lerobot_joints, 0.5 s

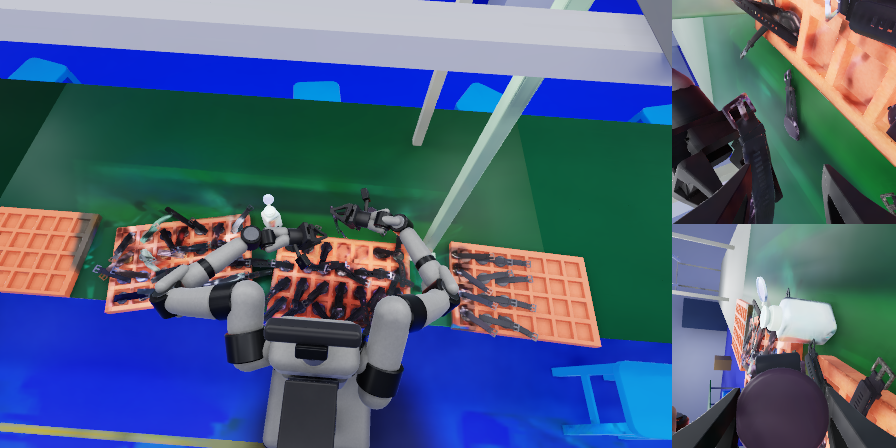R joints -32 37 -39 -85 105 44 -16, 509 -3 160, 27 93 -27, 17 -32 -93, 44. L joints -22 62 -40 -122 -49 -32 -17, 402 36 167, 28 -81 -52, -13 50 -85, 37. Camera -126 -37 1303, 46 2 -89, 9 -100 2
{"right_j1.pos": -32.1, "right_j2.pos": 36.7, "right_j3.pos": -38.9, "right_j4.pos": -84.7, "right_j5.pos": 105.4, "right_j6.pos": 44.1, "right_j7.pos": -15.8, "right_grip.pos": 49, "left_j1.pos": -21.6, "left_j2.pos": 61.7, "left_j3.pos": -39.6, "left_j4.pos": -121.9, "left_j5.pos": -48.8, "left_j6.pos": -31.6, "left_j7.pos": -17.2, "left_grip.pos": 41}

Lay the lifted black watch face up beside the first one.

{"right_j1.pos": -38.5, "right_j2.pos": 31.8, "right_j3.pos": -41.3, "right_j4.pos": -78.1, "right_j5.pos": 88.9, "right_j6.pos": 41.8, "right_j7.pos": -9.9, "right_grip.pos": 36, "left_j1.pos": -32.9, "left_j2.pos": 52.9, "left_j3.pos": -44.9, "left_j4.pos": -114.1, "left_j5.pos": -42.7, "left_j6.pos": -38.3, "left_j7.pos": -42.0, "left_grip.pos": 42}
